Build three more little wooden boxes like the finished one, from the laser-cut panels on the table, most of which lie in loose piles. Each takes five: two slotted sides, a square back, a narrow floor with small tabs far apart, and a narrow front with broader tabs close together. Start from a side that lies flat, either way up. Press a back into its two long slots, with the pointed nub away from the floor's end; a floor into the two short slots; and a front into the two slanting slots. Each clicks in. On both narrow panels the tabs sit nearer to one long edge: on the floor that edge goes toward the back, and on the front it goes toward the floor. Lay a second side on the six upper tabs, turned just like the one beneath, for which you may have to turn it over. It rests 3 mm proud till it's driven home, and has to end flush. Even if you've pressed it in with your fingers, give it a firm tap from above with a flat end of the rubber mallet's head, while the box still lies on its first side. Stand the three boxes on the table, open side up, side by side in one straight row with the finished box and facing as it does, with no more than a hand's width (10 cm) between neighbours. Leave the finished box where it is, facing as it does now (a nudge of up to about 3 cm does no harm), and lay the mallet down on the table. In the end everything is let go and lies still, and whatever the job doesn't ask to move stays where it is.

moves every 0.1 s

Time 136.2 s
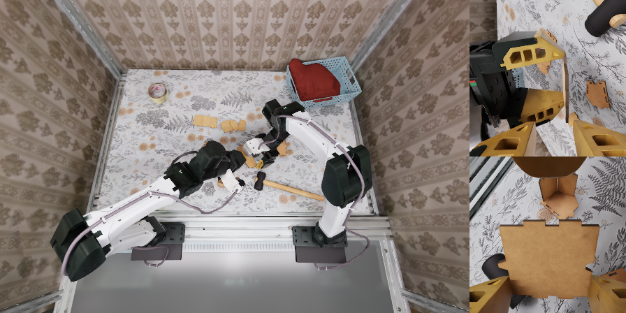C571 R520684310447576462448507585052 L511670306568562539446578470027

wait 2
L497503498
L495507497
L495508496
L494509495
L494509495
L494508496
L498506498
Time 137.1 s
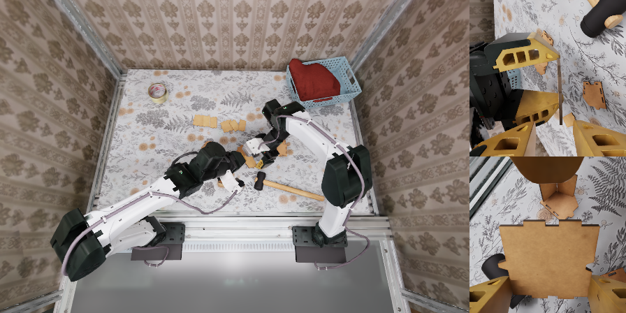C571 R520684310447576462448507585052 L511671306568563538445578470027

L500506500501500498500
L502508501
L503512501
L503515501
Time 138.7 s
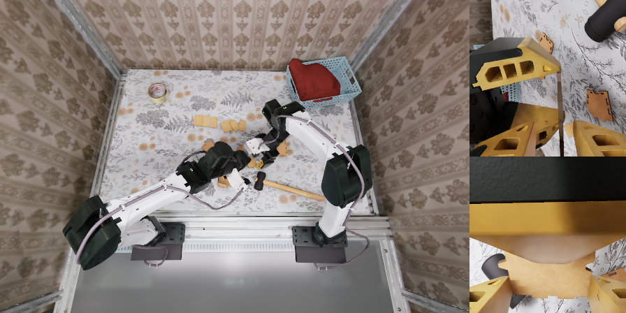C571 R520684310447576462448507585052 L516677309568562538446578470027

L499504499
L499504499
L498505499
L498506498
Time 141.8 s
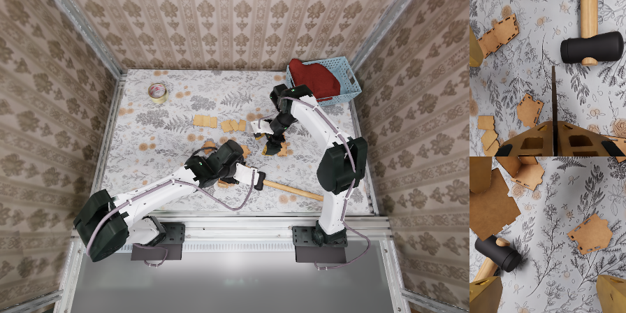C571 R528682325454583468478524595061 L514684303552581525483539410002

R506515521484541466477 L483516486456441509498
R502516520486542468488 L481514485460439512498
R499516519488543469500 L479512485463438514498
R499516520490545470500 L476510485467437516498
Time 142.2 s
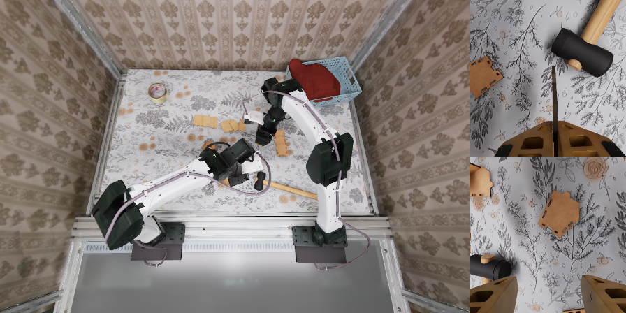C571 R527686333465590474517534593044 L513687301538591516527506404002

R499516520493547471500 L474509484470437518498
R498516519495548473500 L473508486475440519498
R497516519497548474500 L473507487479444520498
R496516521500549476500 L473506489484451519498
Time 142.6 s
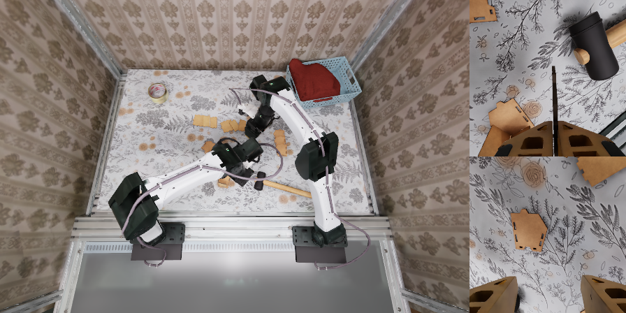C571 R523691341478596484567527570044 L511690297519598505577488437002

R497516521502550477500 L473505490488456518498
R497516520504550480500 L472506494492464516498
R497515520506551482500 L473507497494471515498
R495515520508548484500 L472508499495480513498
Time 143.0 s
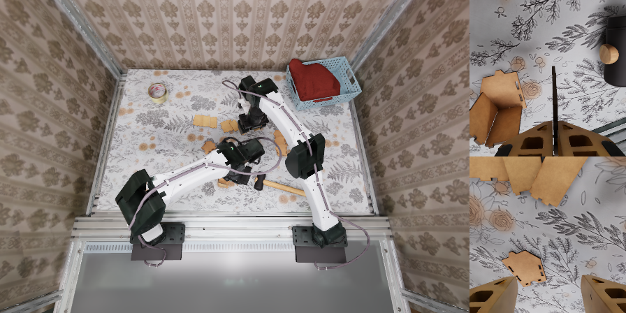C571 R519695346488599492592514537044 L508692296510599501593491464002

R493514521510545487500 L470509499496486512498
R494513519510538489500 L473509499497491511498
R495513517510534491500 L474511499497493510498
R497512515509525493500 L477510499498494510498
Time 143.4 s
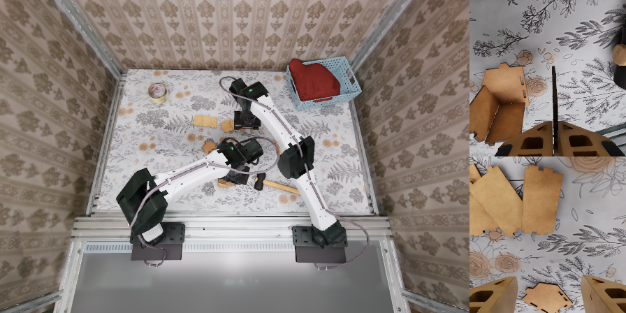C571 R515699350496600502600504498044 L505694295507600499596493471002

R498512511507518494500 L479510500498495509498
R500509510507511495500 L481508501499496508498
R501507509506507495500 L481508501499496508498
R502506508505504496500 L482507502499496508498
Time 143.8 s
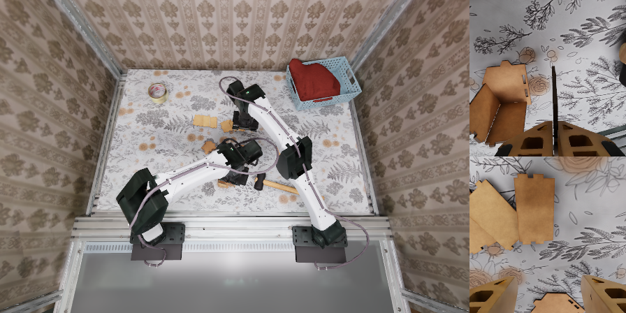C571 R514701351498600504599502488044 L505695294506600498596493472002

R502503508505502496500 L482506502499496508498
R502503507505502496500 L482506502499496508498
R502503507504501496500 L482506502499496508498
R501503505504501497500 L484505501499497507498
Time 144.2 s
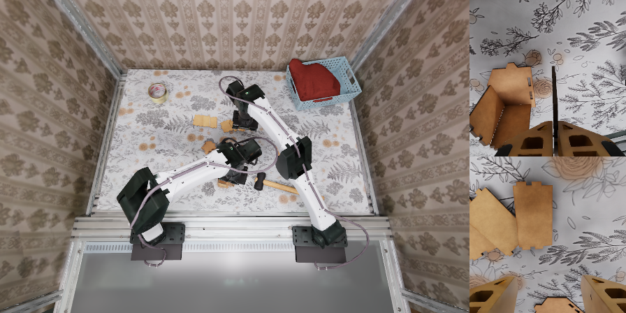C571 R515701352500600506599501486044 L504696295505600499596495473002

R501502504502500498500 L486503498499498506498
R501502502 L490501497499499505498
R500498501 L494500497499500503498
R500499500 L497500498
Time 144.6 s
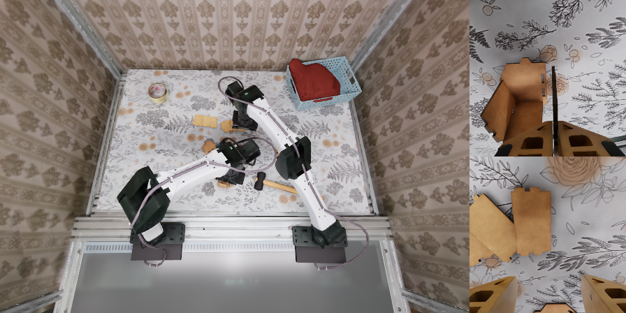C571 R515702353502600508599499486044 L500697295500600499597500475002

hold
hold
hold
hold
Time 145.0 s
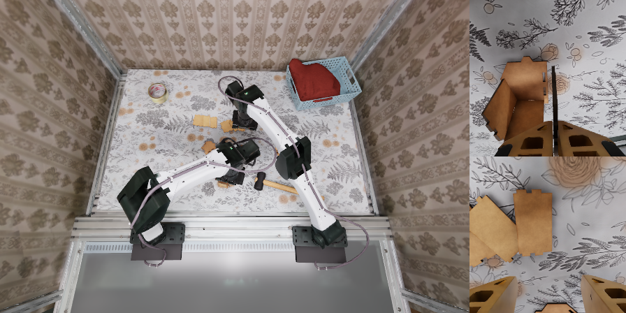C571 R515702353502600509599500486044 L500697295499600498597500475002

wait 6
R493503506501500505500 L500501500
R486506512502501511500 L499501500
R486506513502501511500
R488511514502501511500 L500501502
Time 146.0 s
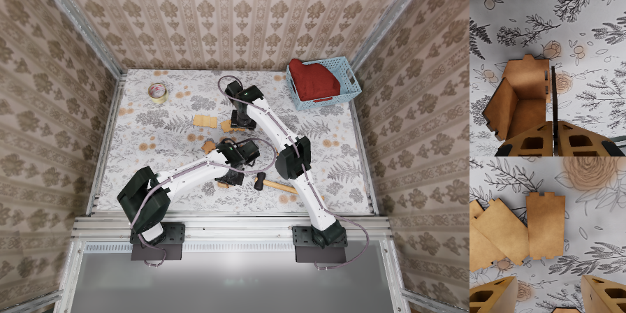C571 R512703354497599510599504486044 L499697295498600498597501475002

R490514514502501509500 L500501503
R494514512501501507500 L500501503
R498511509501501506500 L500501503
R501512505500501504500 L501500504
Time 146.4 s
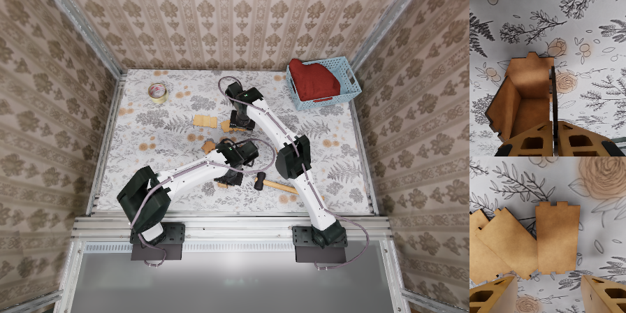C571 R511708355494599509599507486044 L498698294497600497597502476002

R503512501499501503500 L502500504
R500499505501501504500 L503499505501501497498
R498494507503501504500 L503499505502501497498
R498495507503501504500 L503499505502501497498
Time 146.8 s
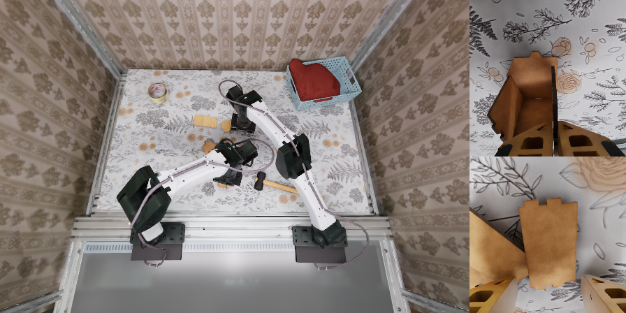C571 R512711354495600506599506485044 L497699294497600496597502476002

R499496507503501504500 L503499505502501497498
R498496507503501504500 L504498505502501497498
R498497507503501504500 L505497505502501496498
R498497507502501504500 L505497505502501496498
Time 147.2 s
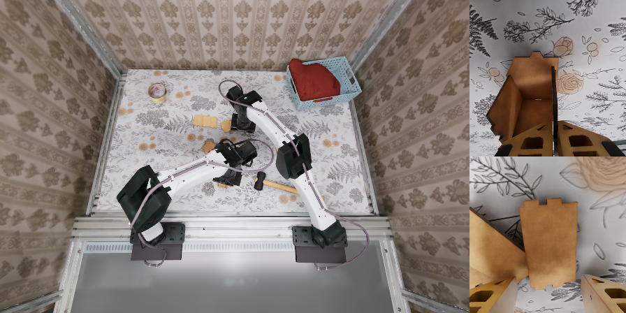C571 R512711354495600506599506485044 L497699294497600496597502476002

R498498507502501504500 L505497505502501496498
R498498507502501504500 L505497504502500497498
R498499507503501504500 L504496503501500497498
R499500507502501504500 L503496502
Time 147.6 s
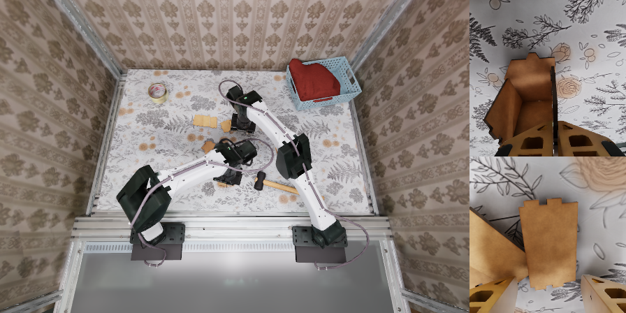C571 R512711354495600506599506485044 L498699295498600497597501475002

R499501506502501504500 L502496501
R499503506502501503500 L502496500
R499503506502501503500 L502497500
R499503506501501503500 L501497500
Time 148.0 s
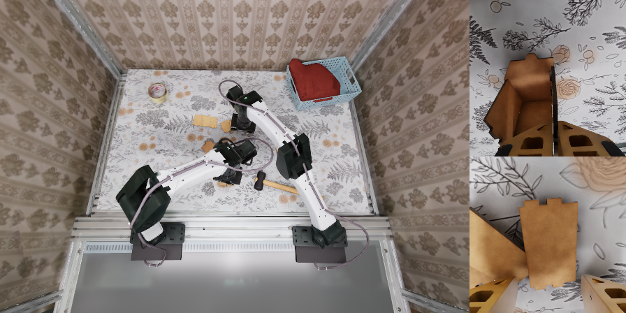C571 R512711354494600507599506485044 L498699296499600498597501475002

R499503506501501503500 L501498500
R499502506501501503500
R499503506502501503500
R499503506502501503500
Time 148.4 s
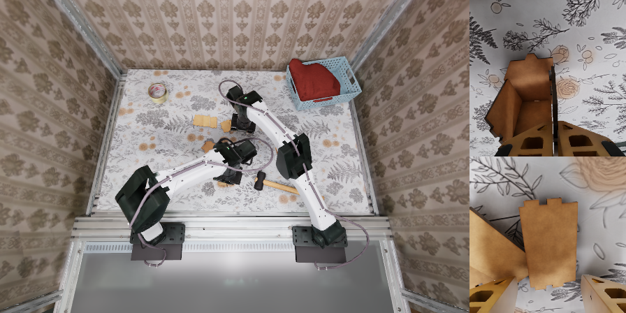C571 R512711354494600507599506485044 L498699296499600498597500475002

R499503506501501503500
R499503506501501503500
R499502506501501503500
R499494503501501503500 L501499501500499500498
R500485500501501503500 L501498502500498500498
R500485500501501503500 L501497504500496500498
R500486500501501503500 L501496505500495500498
R497488508504499507500 L501496504500496500498
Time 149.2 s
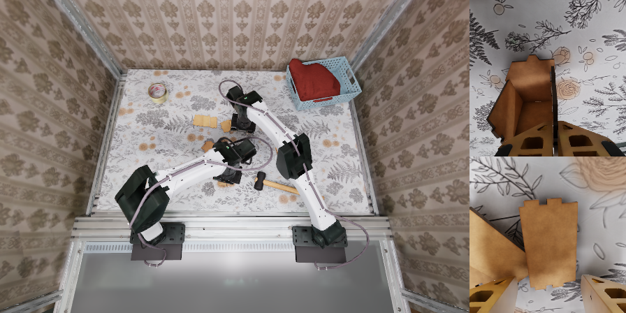C571 R512711354494600507599507485044 L498698296500600498597500477002

R496491515507497511500 L502497503500497500498
R496491514506497510500 L501498502
R498489514507497510500 L501499501
R499487514507497509500 L501499501
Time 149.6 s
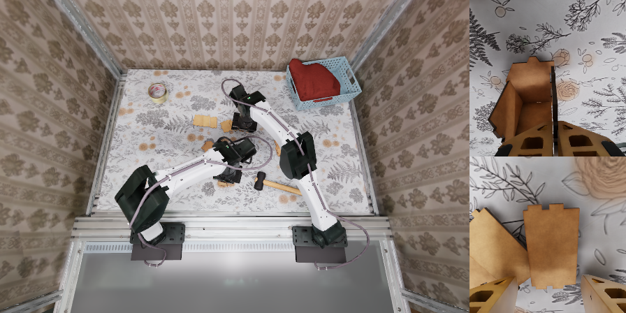C571 R512710355488599508598513486044 L498698297500600498597500477002

R502491509506498507500
R504493507505498505500
R504494505504499504500 L501500501
R504496506503499503500
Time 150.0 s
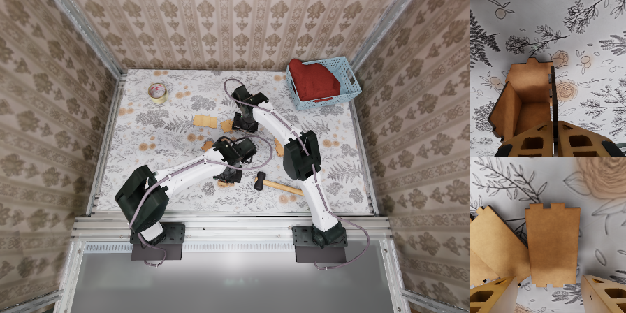C571 R512710355484598509598517487044 L498698297501600499598499478002

R504497506503499502500
R504498506503499502500 L498502499
R504498506503499502500 L498503499
R504499506503499501500 L498503499
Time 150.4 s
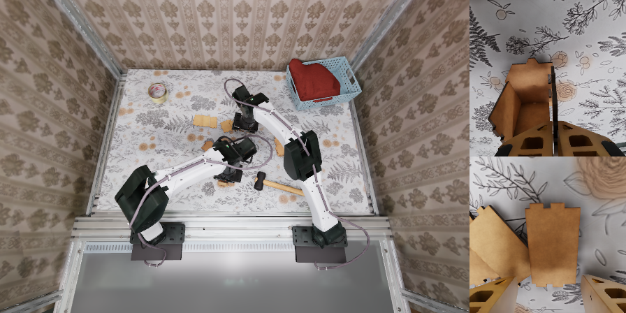C571 R512710355483598510598518488044 L498698297501600499598499479002

R504499506 L499503499
R504500506 L499503499
R504500506 L499503499
R504501506 L499502499
R504502506 L499502500
R505504505
